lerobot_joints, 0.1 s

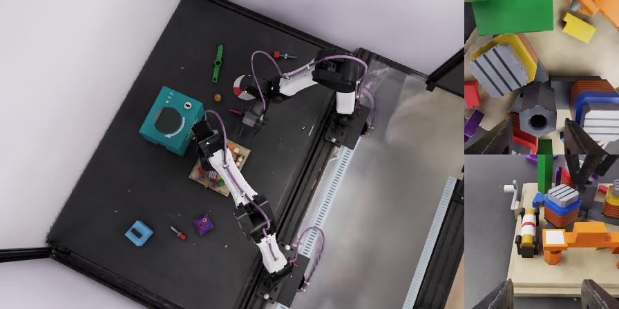R joints 14 107 44 6 -64 -55, 299 -76 61, 2 93 -37, 100 -1 3, 41. L joints -35 126 108 -72 -1 16, 350 62 75, 0 1 -100, -77 -63 -1, 31. Camera 192 275 1369, 9 -20 -98, -90 -43 0
{"right_j1.pos": 14.1, "right_j2.pos": 106.6, "right_j3.pos": 44.2, "right_j4.pos": 6.2, "right_j5.pos": -64.1, "right_j6.pos": -55.3, "right_grip.pos": 47, "left_j1.pos": -34.6, "left_j2.pos": 125.7, "left_j3.pos": 107.9, "left_j4.pos": -72.2, "left_j5.pos": -0.8, "left_j6.pos": 15.9, "left_grip.pos": 36}

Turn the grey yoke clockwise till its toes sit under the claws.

{"right_j1.pos": 14.1, "right_j2.pos": 106.6, "right_j3.pos": 44.2, "right_j4.pos": 6.2, "right_j5.pos": -64.1, "right_j6.pos": -55.3, "right_grip.pos": 46, "left_j1.pos": -34.7, "left_j2.pos": 125.6, "left_j3.pos": 107.5, "left_j4.pos": -71.8, "left_j5.pos": -1.0, "left_j6.pos": 15.7, "left_grip.pos": 35}
